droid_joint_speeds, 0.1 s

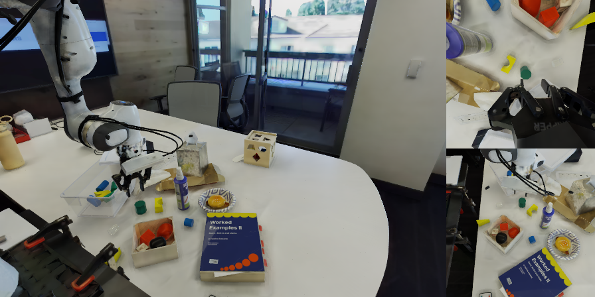R joints 10 36 3 -136 13 171 -75, 464 115 107, -2 7 -100, -96 28 4, 51. Camera 9 -546 638, 77 46 -44, 51 -86 -2

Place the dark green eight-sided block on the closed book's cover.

[-0.02, 0.00, 0.01, 0.00, 0.00, -0.01, -0.01, 0.41]
